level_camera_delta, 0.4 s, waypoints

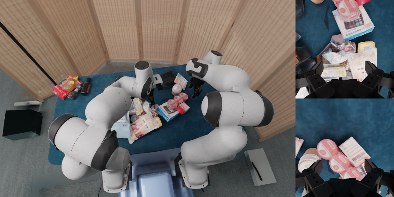R 288 991 611, -23 96 -17, 5 -16 -99, 85. L 3 941 534, 12 99 0, 28 -4 -96, 85. Camera 1162, -1 87 49, 100 2 0

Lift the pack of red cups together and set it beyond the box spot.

R502588550493498512500 L645569533494485489500
